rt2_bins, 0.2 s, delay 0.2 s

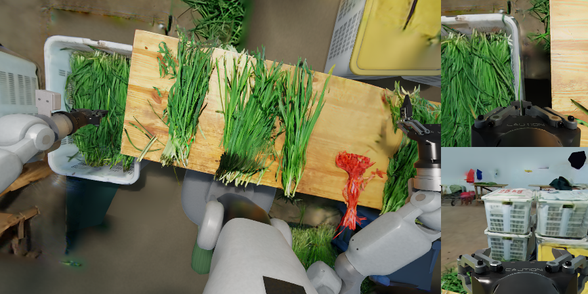R 541 -318 206, 92 28 -26, 29 -96 2, 101. L 221 584 13, 19 -1 -98, 7 -100 3, 4. Camera 345 174 723, -18 -4 -98, 29 -96 -1

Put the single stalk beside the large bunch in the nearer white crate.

0 128 128 128 128 128 128 0 125 139 108 130 129 132 248
